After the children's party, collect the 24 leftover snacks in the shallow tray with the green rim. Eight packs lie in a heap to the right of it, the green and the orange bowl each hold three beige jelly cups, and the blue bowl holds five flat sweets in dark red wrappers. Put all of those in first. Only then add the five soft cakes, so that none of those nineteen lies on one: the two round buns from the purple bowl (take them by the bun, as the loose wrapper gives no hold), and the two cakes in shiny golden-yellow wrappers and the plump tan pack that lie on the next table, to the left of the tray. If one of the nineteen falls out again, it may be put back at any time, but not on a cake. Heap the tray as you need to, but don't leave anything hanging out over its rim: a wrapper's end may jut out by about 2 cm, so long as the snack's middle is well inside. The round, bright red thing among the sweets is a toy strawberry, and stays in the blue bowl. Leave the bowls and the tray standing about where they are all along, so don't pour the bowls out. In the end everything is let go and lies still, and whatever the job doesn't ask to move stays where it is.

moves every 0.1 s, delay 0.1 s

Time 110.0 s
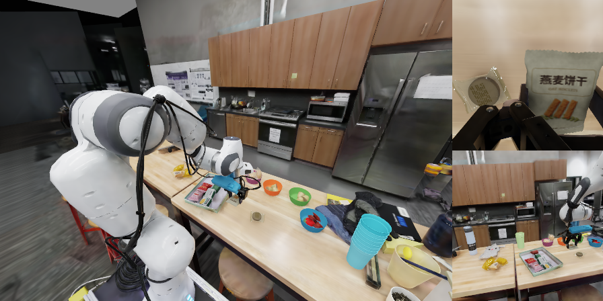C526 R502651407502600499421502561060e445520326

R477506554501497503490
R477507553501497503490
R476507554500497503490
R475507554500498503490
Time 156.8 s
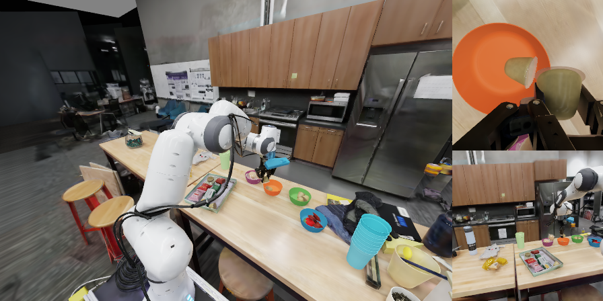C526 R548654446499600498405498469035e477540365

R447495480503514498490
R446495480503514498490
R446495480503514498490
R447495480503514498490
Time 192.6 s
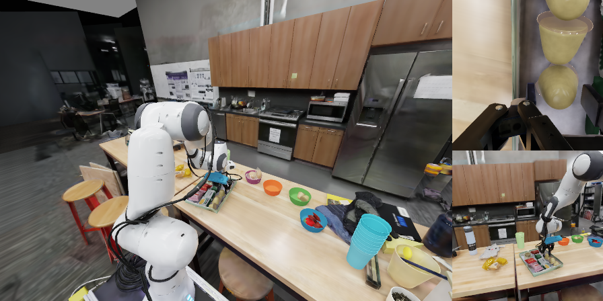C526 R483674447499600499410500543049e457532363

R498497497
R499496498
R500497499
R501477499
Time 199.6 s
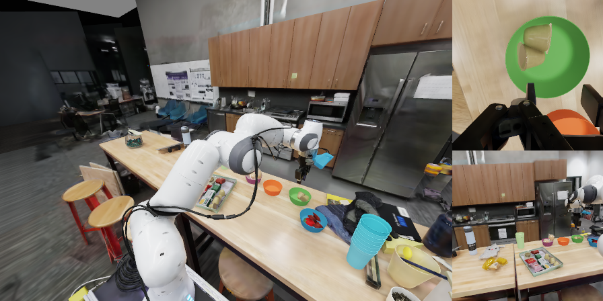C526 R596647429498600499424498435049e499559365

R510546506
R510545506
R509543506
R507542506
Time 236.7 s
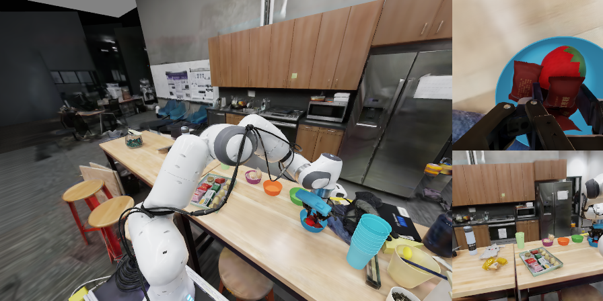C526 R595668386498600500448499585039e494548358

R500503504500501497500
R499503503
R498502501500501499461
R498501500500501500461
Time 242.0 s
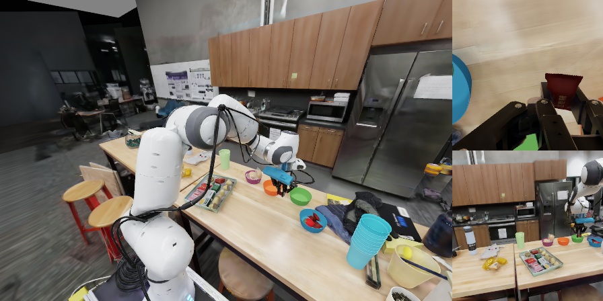C526 R561652415498600498435500576024e473533356

R455497525502494498490
R455497525502494498490
R457497525503494498490
R456497525503495498490
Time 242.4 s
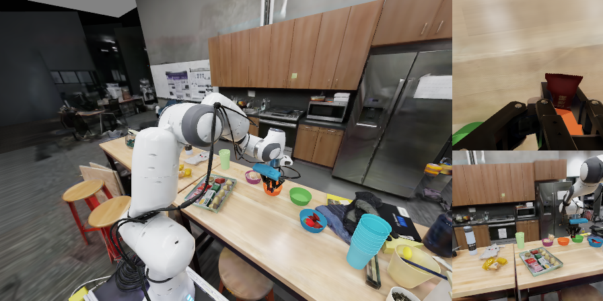C526 R551652423498600497431501572024e470532357

R456497524503495498490
R457497523503495498490
R457497524503494498490
R457497525503494499490
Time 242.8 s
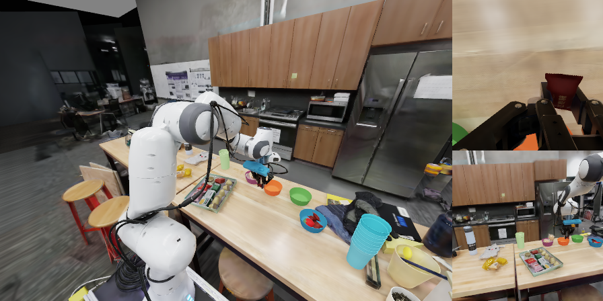C526 R538652433499600498427501568024e466531357

R458497524503494499490
R458497524503494499490
R458498524502495498490
R459498524502495498490
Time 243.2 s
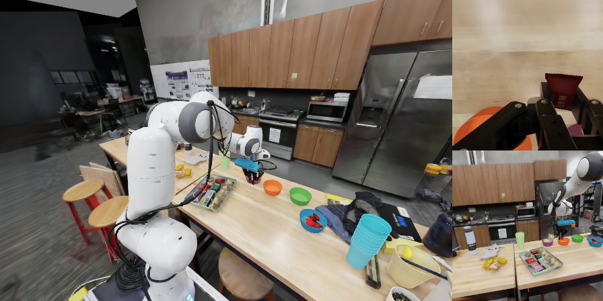C526 R527652442499600498423500564024e464531359

R458497525503495498490
R459497526503494499490
R461497525503494499490
R461497526503494499490
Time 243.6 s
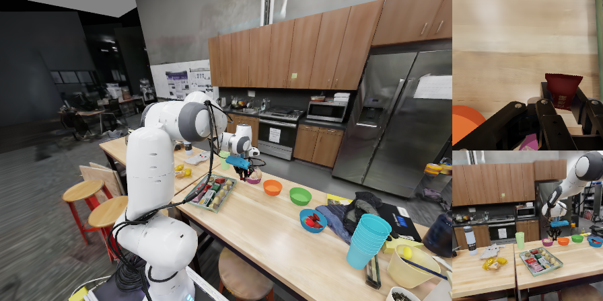C526 R516652449499600498420500560024e461531360

R462497528503494499490
R463497529502495499490
R463499531502495499490
R462500532502495499490
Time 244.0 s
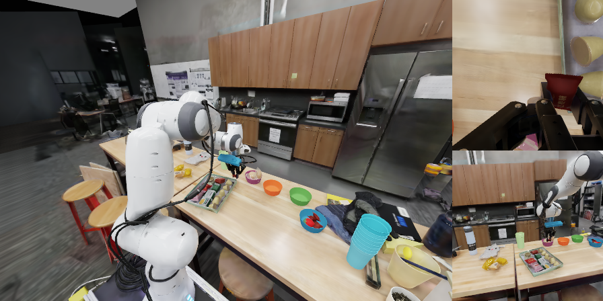C526 R504651457499600499417500556024e459531362

R463502531501494499490
R463502531501494499490
R463502531500494500490
R464502530500495500490
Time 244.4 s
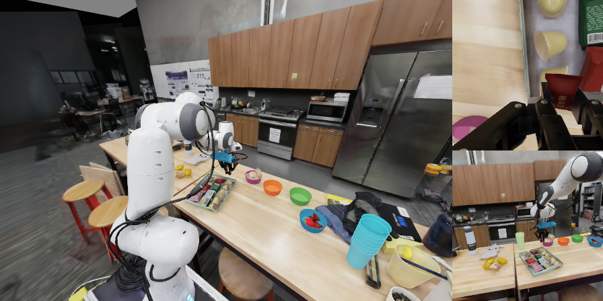C526 R492651467500600500414500551024e456533366

R463504531500495500490
R462507531500494500490
R463509530500494500490
R470522525500495500490
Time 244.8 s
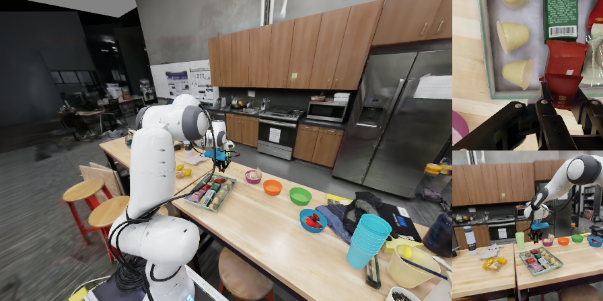C526 R481652476500600500411500546024e455536370

R477533520500496500490
R484538515
R490538513
R494534510
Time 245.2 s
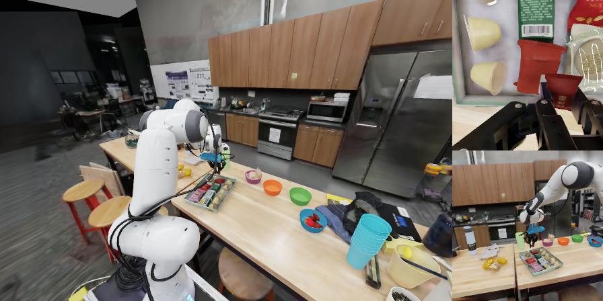C526 R476660479500600498410501543024e454539376

R496526509
R496519507
R496510507502499500516
R496505506502499500516
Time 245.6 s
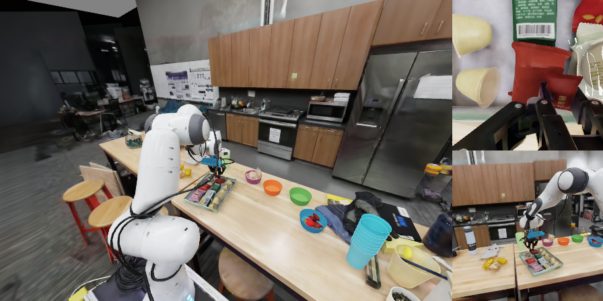C526 R475668480500600498410501543024e455543380

R496503505502499500516
R496503504502499500510
R496503504
R496503504
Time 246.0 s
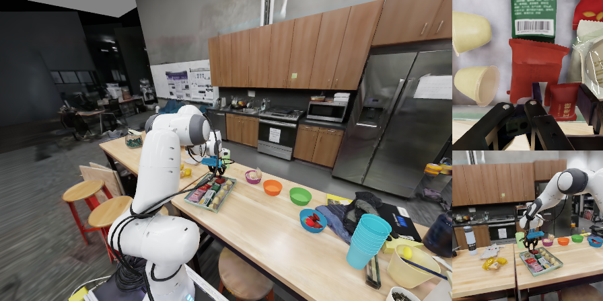C526 R476668480500600498410501543040e455544380

R496502503
R497502502
R498501500
hold
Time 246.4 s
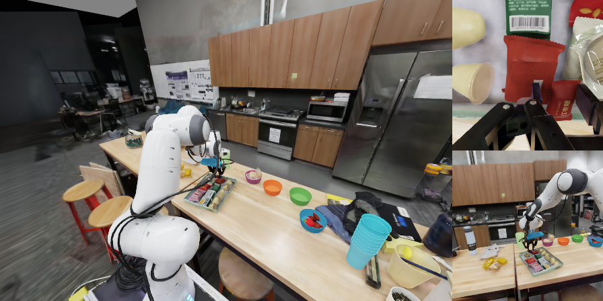C526 R475669482500600500409500542040e455544380

hold
R500500498
R500479497
R501457497
R512444488500502500500
R524437477499504500500
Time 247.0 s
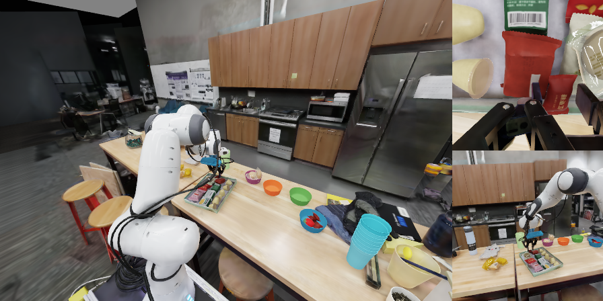C526 R475665483500600501409500542040e455542379

R534450468498505501500
R538466461498505501500
R536481459498504501500
R534489458498503501500
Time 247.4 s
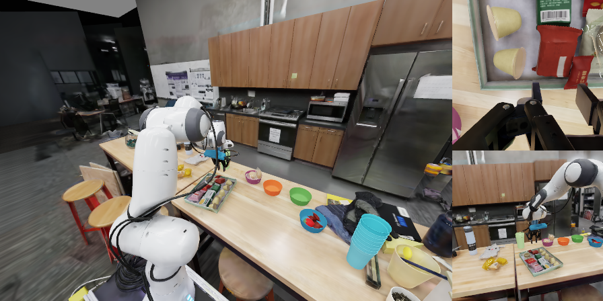C526 R485652477501600502412500548040e456536371

R533490459498503502500
R532489462499503502500
R533488463500503502500
R532487463500503502500
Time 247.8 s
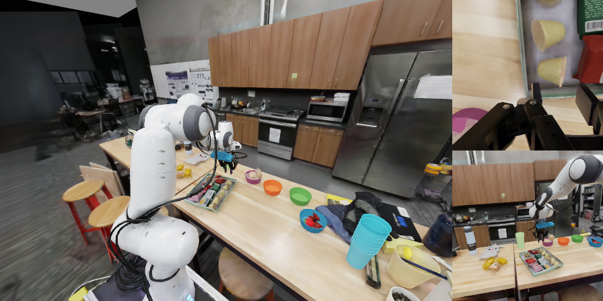C526 R497651467502600500415502553040e458534366

R531487465501502502500
R531488465501502503500
R531488466501503503500
R530488467501503503500
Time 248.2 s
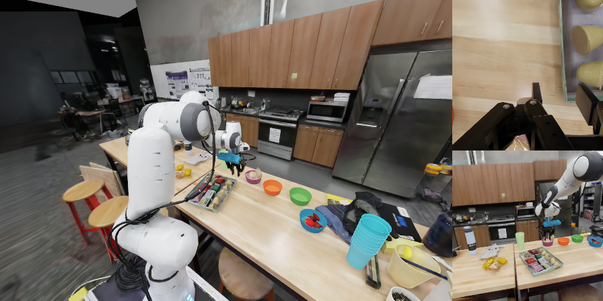C526 R508649458502600499417503556040e460532362

R530488467502503503505
R530488467502503503505
R530488468502503503500
R530488468502503503500
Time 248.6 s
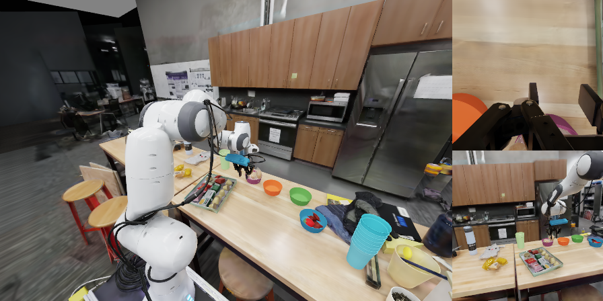C526 R520648449502600499420503560045e462530358

R531488468502503503500
R529489469502503503500
R529489469502503503500
R530488469501503503500
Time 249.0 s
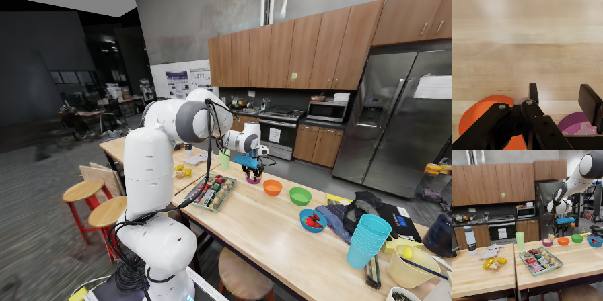C526 R531646440502600499424503564045e464529356

R529488470501503503500
R529488469501503503500
R530487470502503503500
R529487471502502504500
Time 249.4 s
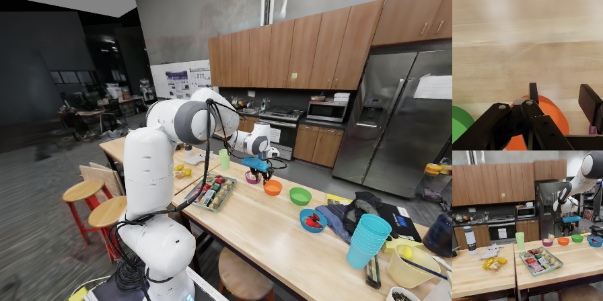C526 R543645430503600499427503569045e466529353

R530486471502502504500
R532486472501503504500
R531486474501503504500
R533487475501503503505
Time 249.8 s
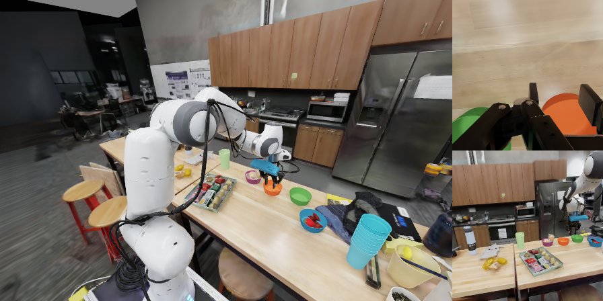C526 R553644421503600499430503572045e468529351

R534488475501503503505
R534490476501502504500
R536491476501502504500
R537492477501503504500
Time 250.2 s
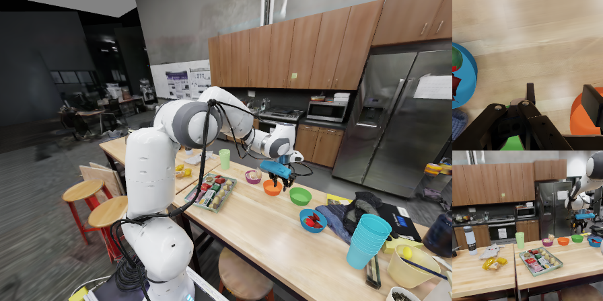C526 R563641412503600499434503575050e470529350

R537492478501503504500
R538492478501503503500
R539492478501502503500
R537492478501502503500
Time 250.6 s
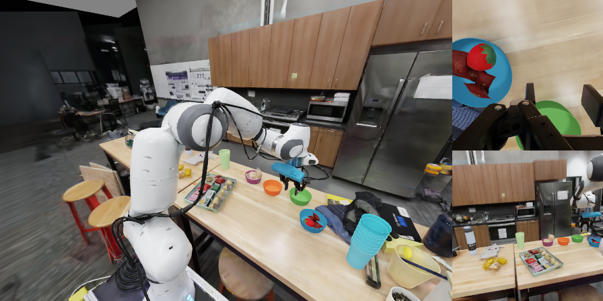C526 R575640402503600499438503579050e475532350

R538493478502502504500
R538494479502502504500
R536494481502502503500
R528495487501501503500
